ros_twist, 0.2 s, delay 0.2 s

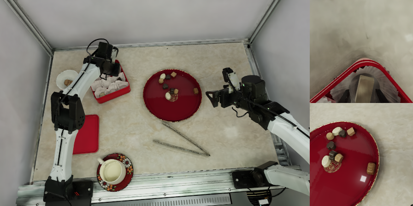R 351 -248 183, 66 40 -63, 36 -91 -20, 90. L 583 219 32, 45 -14 -88, -30 -95 0, 28. Camera -10 37 927, 40 -2 -92, -6 -100 0

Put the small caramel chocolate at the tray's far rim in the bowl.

right_twist: {linear: {x: 0.000, y: 0.000, z: 0.000}, angular: {x: 0.00, y: 0.00, z: 0.00}}
right_gripper: {position: 0.090}
left_twist: {linear: {x: 0.001, y: -0.001, z: 0.003}, angular: {x: 0.00, y: 0.00, z: 0.00}}
left_gripper: {position: 0.027}
